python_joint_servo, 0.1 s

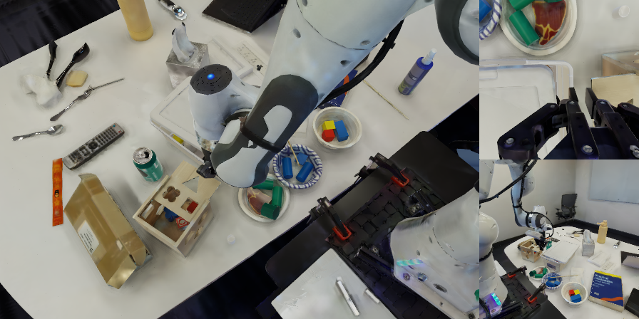R joints 19 28 6 -135 -6 163 17, 447 223 155, -1 2 -100, -20 98 2, 16. Camera 151 400 896, 35 -28 -89, -63 -78 0
arm.servo_j([0.334, 0.490, 0.097, -2.358, -0.105, 2.839, 0.301])
arm.gripper.move(0.016)

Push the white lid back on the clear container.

arm.servo_j([0.351, 0.489, 0.073, -2.358, -0.132, 2.839, 0.311])
